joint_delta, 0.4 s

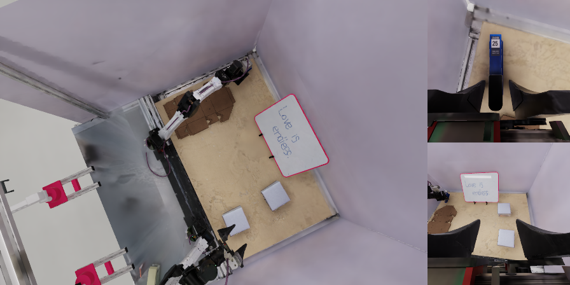R joints 16 47 94 -58 11 6, 196 -277 454, 97 8 -21, 7 -100 -6, 89. L joints 15 153 135 -28 2 1, 632 470 24, 68 16 -72, 22 -97 0, 61. Camera 236 43 1490, 4 8 -100, 89 -45 0

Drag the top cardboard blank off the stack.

L501316349474500502501
